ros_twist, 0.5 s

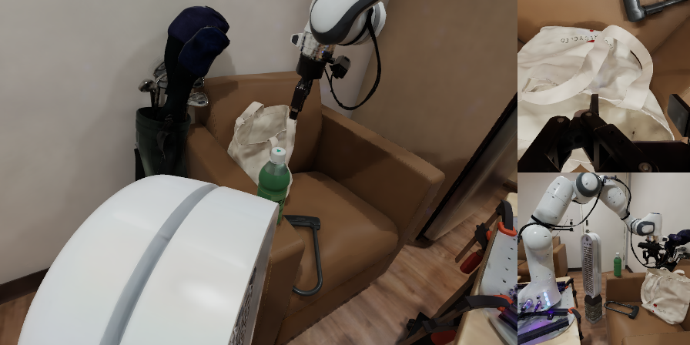R 695 42 173, 10 6 -99, -43 90 1, 67. Camera 268 662 483, 53 -61 -59, -70 -71 9

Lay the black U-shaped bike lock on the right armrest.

twist: {linear: {x: -0.131, y: 0.014, z: -0.228}, angular: {x: -0.05, y: 0.10, z: 0.27}}
gripper: {position: 0.077}
